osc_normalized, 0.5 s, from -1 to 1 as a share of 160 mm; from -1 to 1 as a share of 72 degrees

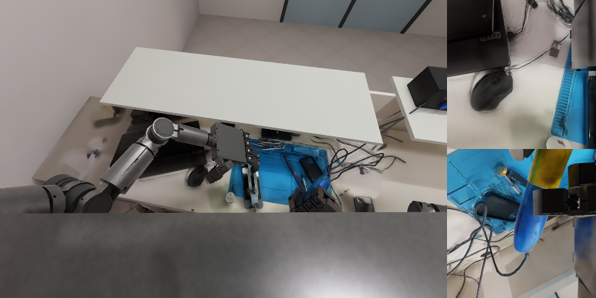R 183 -316 104, 65 -39 -65, -74 -13 -66, 19, tips -107 -48 145, -126 -93 133, -76 -83 130, -51 -80 43, -35 -101 42. L 306 11 143, -6 50 -87, 72 -58 -39, 163, tips -105 7 160, -199 181 114, -177 205 114, -47 84 40, -29 104 39. Base. Camera 37 0 799, 47 0 -88, 0 -100 -1

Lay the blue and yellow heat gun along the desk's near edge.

[-0.101, -0.023, -0.147, 0.128, 0.027, -0.538, 0.85, 0.000, 0.000, 0.000, 0.001, 0.002, -0.006, 0.000, 0.000, 0.000, 0.000, 0.000, 0.000, 0.000, 0.000, 0.000, 0.000, 0.000, 0.000, 0.000, 0.000, 0.000, -0.93, 0.000, 0.000, 0.000, 0.000, 0.000, 0.000, 0.000, 0.000, 0.000, 0.000, 0.000, 0.000, 0.000, 0.000, 0.000, 0.000, 0.000, 0.000]
